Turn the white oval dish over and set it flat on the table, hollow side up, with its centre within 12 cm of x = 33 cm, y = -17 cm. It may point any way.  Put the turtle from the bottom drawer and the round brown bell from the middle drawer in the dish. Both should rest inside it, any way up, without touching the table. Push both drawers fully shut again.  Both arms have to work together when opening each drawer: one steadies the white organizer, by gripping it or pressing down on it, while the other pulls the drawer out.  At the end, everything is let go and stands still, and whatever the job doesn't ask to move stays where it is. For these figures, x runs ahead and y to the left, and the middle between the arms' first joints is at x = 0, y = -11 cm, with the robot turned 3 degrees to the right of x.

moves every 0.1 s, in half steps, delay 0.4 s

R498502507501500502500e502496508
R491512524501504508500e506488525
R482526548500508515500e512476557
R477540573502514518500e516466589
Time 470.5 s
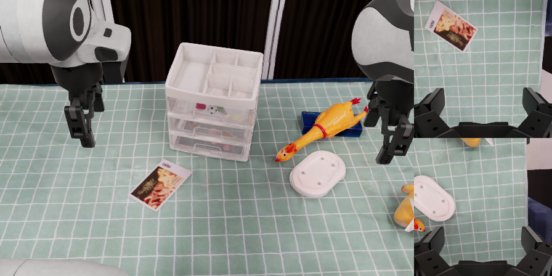C546 R575627369498600498495498400085e572540254 L450625377501600500500500400085e447540258

R476552590503518522500e516466608
R485564597503524522500e515472623
R500580603502530520500e511480639
R510594604500534515500e508492647
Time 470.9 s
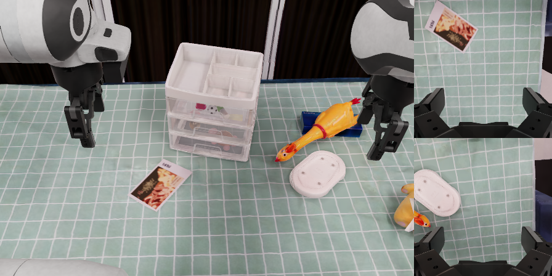C546 R572631378489599500489498401085e574537263 L450625377501600500500500400085e447540258

R525604597501536510500e501506647
R540610584501536504500e495518640
R551608568501536497500e492526625
R555600552500532494500e491532608
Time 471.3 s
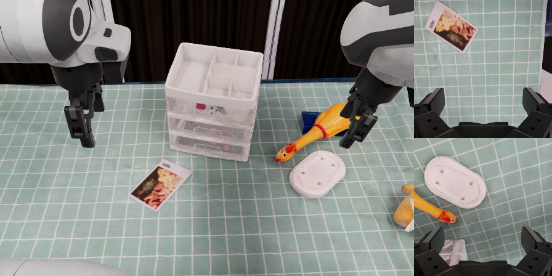C546 R572648398476597505467497405085e575533289 L450625377501600500500500400085e447540258

R550584538501526491500e487532588
R542562524500518494500e487528565
R527536512501510496500e493518536
R511510507e497506511
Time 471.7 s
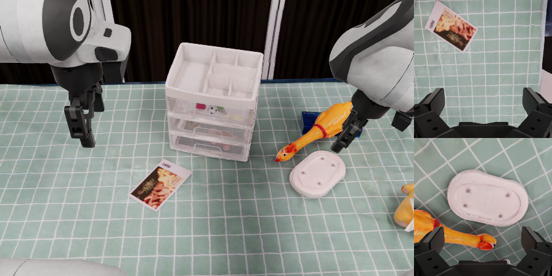C546 R582671412479597511444498417085e575537314 L450625377501600500500500400085e447540258

hold
hold
hold
hold
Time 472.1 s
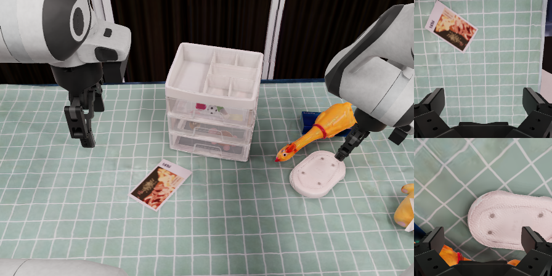C546 R589680416484598513437500423085e573541325 L450625377501600500500500400085e447540258

R503506510503500501460
R504512520505500503460
R507518529505500503460
R507520529504502501460
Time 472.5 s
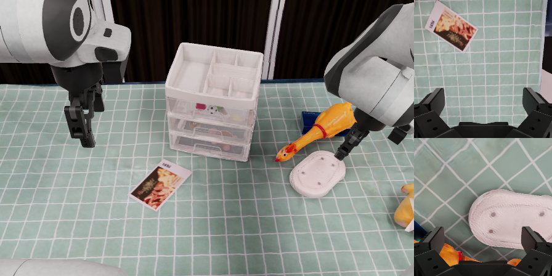C546 R588679416484598514437500423085e573542326 L450625377501600500500500400085e447540258

R507516529505502503460
R507516527507500502460
R509516527507500502460
R507518527505500503466
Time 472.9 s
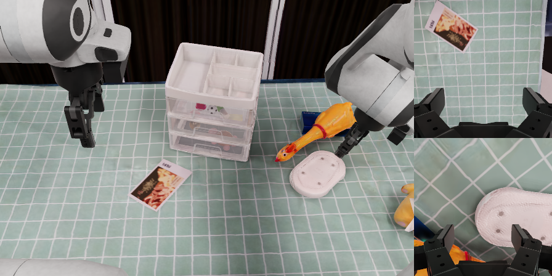C546 R589682420483597517436502423055e573544329 L450625377501600500500500400085e447540258

R504520524505500503475 L518514496501500496481
R505522523504500501484 L536526495499500492481
R504530513503500501492 L548536493501500489485
R501534508 L547534495501498489494
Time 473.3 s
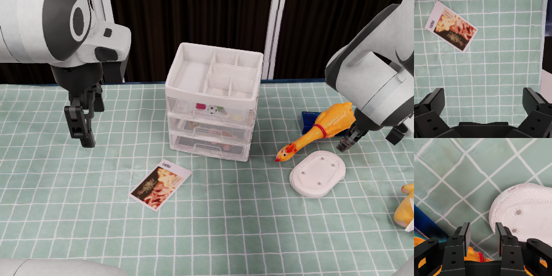C546 R591685425481596521435504424020e574547334 L450625377501600500500500400085e447540258

R498530501 L545532496500498487500
R494524496 L544534494500500487500
R477510488502494499496 L545534496501500489500
R467504483502490499514 L545534496501500489500
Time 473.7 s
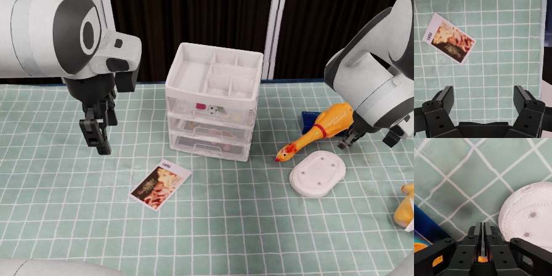C546 R591691427480596522435504424004e574550338 L458631375507600500500500400066e445540259

R456498481500484500500 L545532496501500489500
R449500479500480500500 L545532496501500489500
R448500477500478500492 L545532496501500491500
R450500474500478500486 L545534496499498492500
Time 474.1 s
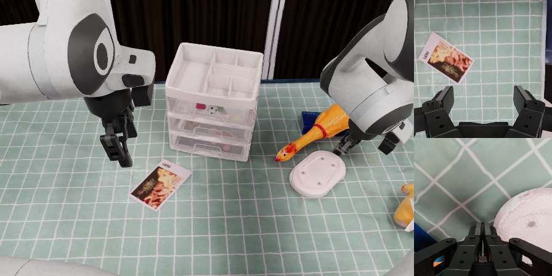C546 R588694426480595522438505422003e574551340 L467638374515599500500500400066e444540260

R451500472499476498489 L545534496499498492500
R449500472499476498500 L545534496500500494500
R449500472500474500500 L546534498502500493500
R453500471500474500500 L546534498500500494500
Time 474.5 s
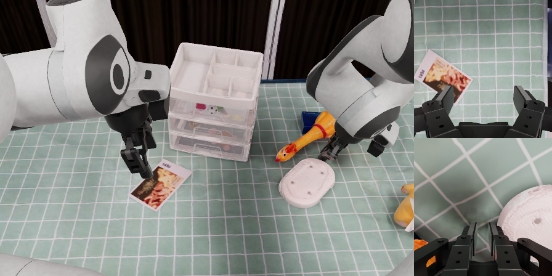C546 R577693421476595519451505413006e572549337 L476644372522598500501500400066e442538263

R456502468500474500500 L544534499
R455500466500474500496 L546532498501500496500
R457500464500474500514 L547532497
R458500461500474500500 L545534496
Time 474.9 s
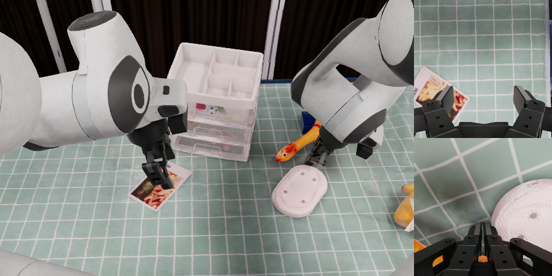C546 R566694415473595514469505405004e570547335 L485651371527596500501500400066e442536269

R462500460500474500500 L544536499
R461500458500474500492 L544534500499500498500
R467500456499474498486 L544534499
R468500454499476498489 L544534499
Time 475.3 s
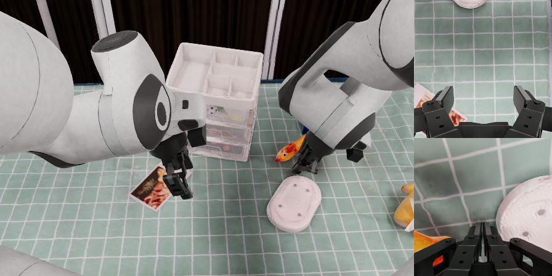C546 R557694408471595509488506401012e569545332 L494658370528596500501500400066e444534278

R476500447498480501500 L546534500
R486500444498484501500 L546534500
R497500465500494500500 L544534500
R499498492 L544534499
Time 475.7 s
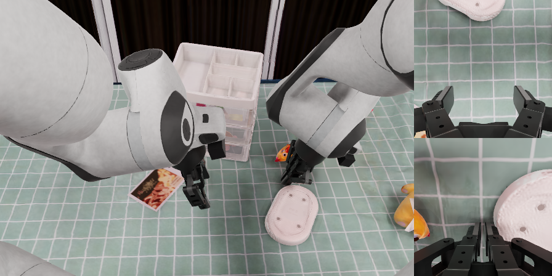C546 R549694399471596503507505400004e567543328 L503665370529596500501500400066e448533287

R504472501500502500532 L542532499
R512444492498502501532 L542530499
R513444487498500501529 L528520502
R523464467498504501520 L525520500
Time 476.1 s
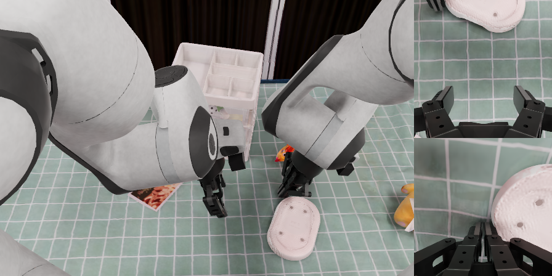C546 R548693391470595501513505401004e567540323 L512672369529596500501500400066e454533297

R533486454497506499512 L527522500
R537484452497506499500 L531524498
R533474454497506499500 L534526500
R531478454496506499500 L530522501
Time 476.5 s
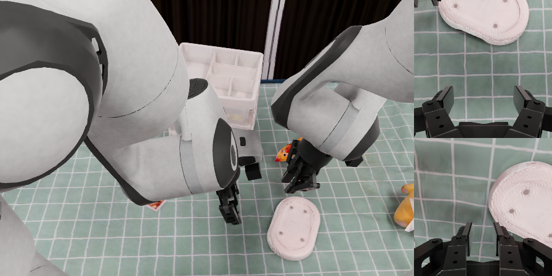C546 R550684389469595501511504401032e569537313 L518677369529596500501500400066e460534305

R534482455497504499500 L527522500
R521486474 L516514499
R513490481499502498500 L513510500
R515492481497504499500 L513510500
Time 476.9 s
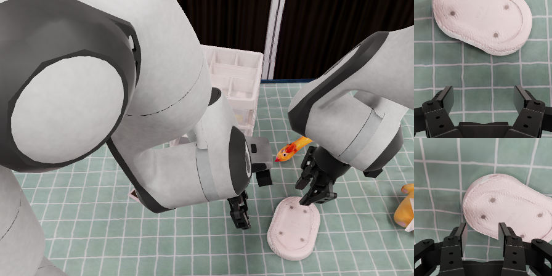C546 R557680379470595500506502400036e571534304 L524682369529596500501500400066e464536309

R518490477 L516512499
R515488482 L515512500
R511492488498502501500 L511506501
R510496486 L509506501
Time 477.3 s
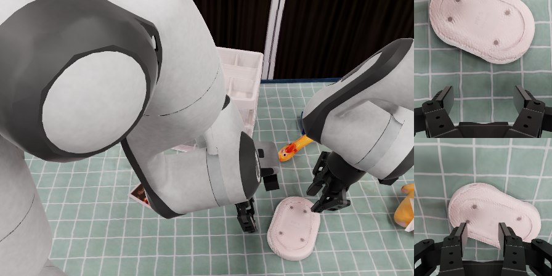C546 R561678374471596500504501400036e573533296 L527684368529596500501500400066e467537313

R511496488 L508506499
R509494489 L508508499
R509494489499502498500 L508508499
R508496491 L506506500
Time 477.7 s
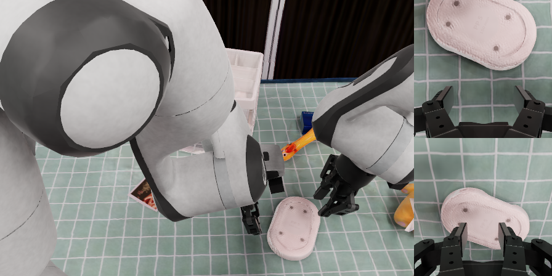C546 R564676371470595500502500400036e573532291 L529685368529596500501500400066e469538314

R504498494 L504504501
hold
hold
hold
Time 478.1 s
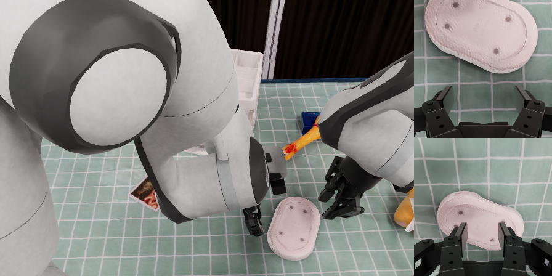C546 R565675369470596500501500400036e573532288 L530687368529596500501500400066e470539316

R504518494499514498500 L509506510502514499500
R508536487499528498500 L516512518502528499500
R508550480501534496500 L520516523498532501500
R505548482501534496500 L515516527499532503500
R504542486501532497500 L516512524501532502500
R507542483499532498500 L518512522501532502500
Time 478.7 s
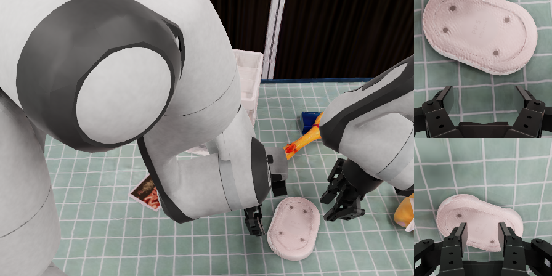C546 R566678367471596502490500400036e573532290 L532688369529596498490501400066e472540318

R508526491499518498500 L509510514499518503500
R501522497501508497500 L503516510498510501500
R499522503502508499500 L503520503500510500500
R501528496500506500500 L508520504500508500500
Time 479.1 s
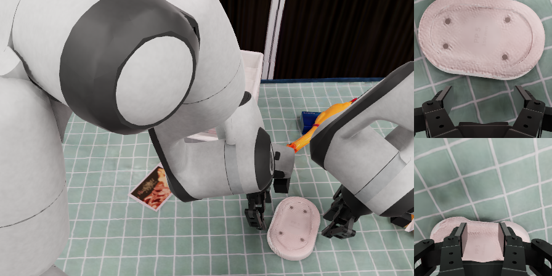C546 R568688363475596509466499406036e572533298 L536691374527596492467501406066e474543324

R495520504 L511514503
R491508511 L510508497
R489510506 L509508495
R489508504 L506504498
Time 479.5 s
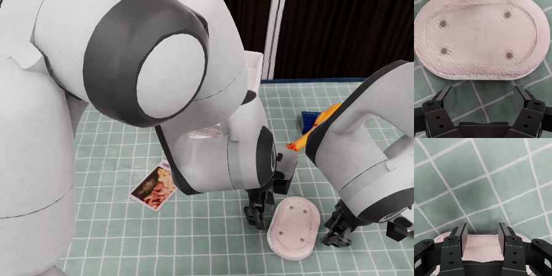C546 R568693362476597510461499408036e571534305 L537694376526596490460501408066e476545327

R489504506
R483502507
R483502506 L504500499
R485502505 L505500496
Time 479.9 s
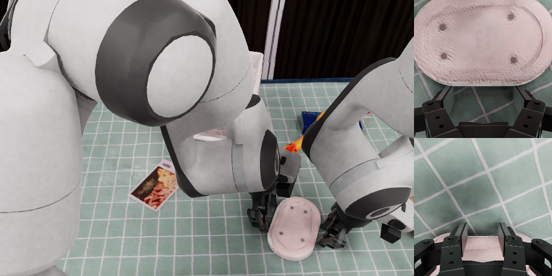C546 R566694363476596510460500408036e569535309 L538696375526596490460501408066e477546329

R485502505 L505498496
R485502505 L505498496
R485502505 L505498496
R485502505 L507498496
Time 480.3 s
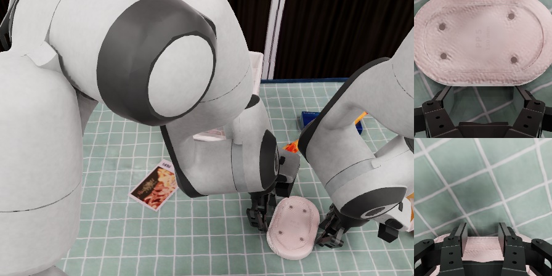C546 R566694364477597511460500408036e569535310 L538696375526596490460501408066e477547329

R487502504 L507498496
R487502504 L507498496
R487502504 L507498496
R487502504 L507498496
R487502504 L507498496
R487502504 L507498496
R487502504 L507498496
R487502504 L507498496
R485498505 L509498495
R485494505501500504500 L511498494
R485490505502500508500 L511498494
R483486506504500511500 L510498493499500503500
R483482506505500515500 L510498493
R481480506507500517500 L510498493
R479478507508500518500 L511498494501500502500
R477476507509500520500 L511498494
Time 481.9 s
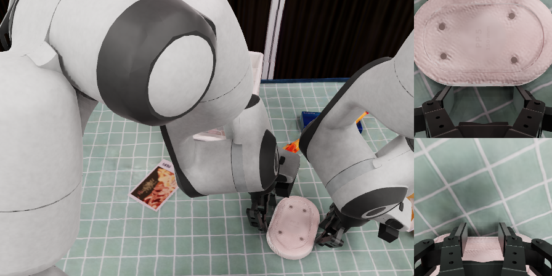C546 R566693364474596512460500408036e570535308 L538696376525596490460501408066e477547329

R478476509509498522500 L510498493
R476476510510498524500 L510498493501500502500
R473476509509500527500 L510496493
R473474509511500526500 L510496493499500504500
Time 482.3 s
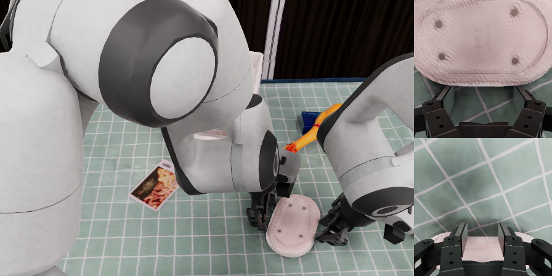C546 R565689364465592516459501409036e572534303 L537696376523597491460501408066e478547328

R471474509511498528500 L510496493
R473476509512498530500 L510496493
R471478509512498530500 L510496493501500502500
R471478509511498528500 L510496493
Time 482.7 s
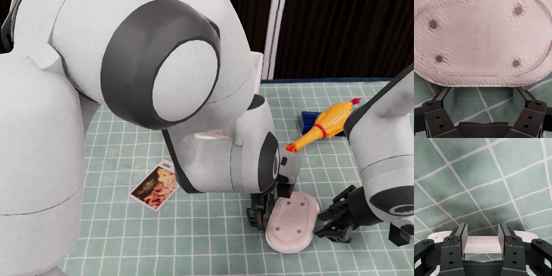C546 R563685365451584522459501409036e575533299 L537696376522597492460501408066e478546328

R474480511511500526500 L509496495
R472478511511500526500 L509494495
R470478512509498520500 L509494495
R470480512507498515500 L507494496
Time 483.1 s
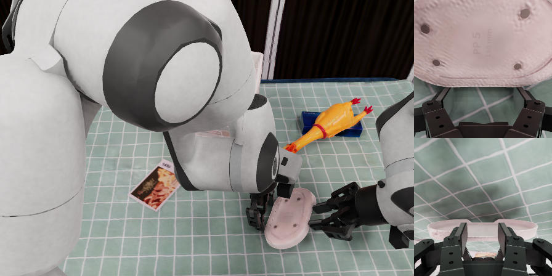C546 R559679367435571529460501409036e578533297 L536696376519598492460501408066e479546327

R466480513502498508500 L505494496495502491500
R466484513 L501494497493502485500
R466488513496500495500 L500494500491500480500
R468492512495500491500 L500494500491500478500
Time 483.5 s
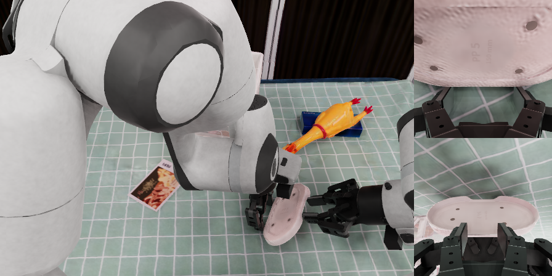C546 R554674369425558533460500409036e579533297 L536696376519598492460500408066e478546328

R471496509493500485500 L500494500490500476500
R470496510492500482500 L499494503490500476500
R471498509491502480500 L495490504491500480500
R474496511492502482500 L494486502492500482500
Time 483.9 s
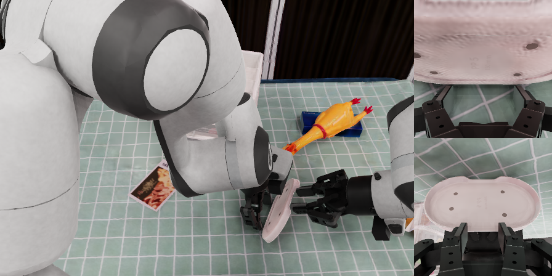C546 R548670372426559532460500408036e577533294 L535696376531594487460501408066e474547331

R488490508491500480500 L494470502493500483500
R497482503490500476500 L492456502495500485500
R508476498489500472500 L485454505497502490500
R510476491487500473500 L482460504498500494500
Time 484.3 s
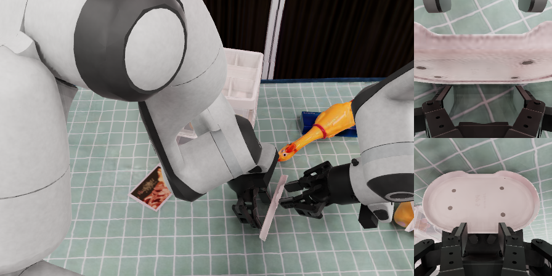C546 R542670374434570529460500408036e575532287 L534694377544588481460500408066e469546333

R517482488487500473500 L478490505
R520482491487502473500 L475512508
R520484491487502473500 L473532509
R518484490487500473500 L476538512
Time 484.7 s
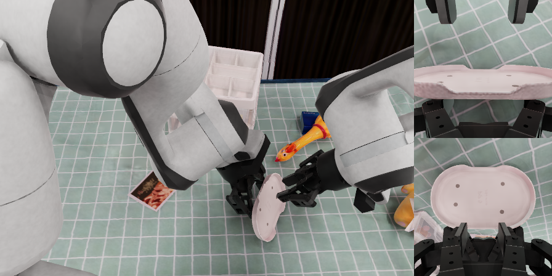C546 R543665374448582523460500408036e574533279 L533685378551583479460501408066e465544331

R518486492490500476500 L482534510
R518488492491500478500 L484530509501500504500
R515492493492500482500 L478520511504500511500
R513492494493500483500 L475512512507502517500
